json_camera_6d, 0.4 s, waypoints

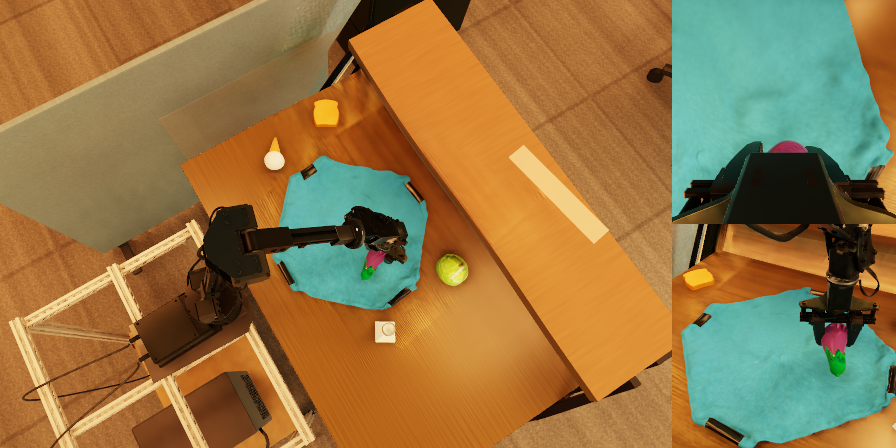R 87 53 969, 0 27 96, 82 55 -16, 34. Camera 986, 0 -28 -96
{"arm": {"position": [0.087, 0.053, 0.969], "rotation": [0.574, -0.788, 0.222, 0.819, 0.552, -0.157], "gripper": 0.034}}

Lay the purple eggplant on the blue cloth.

{"arm": {"position": [0.086, 0.060, 0.985], "rotation": [0.560, -0.796, 0.228, 0.828, 0.541, -0.146], "gripper": 0.000}}
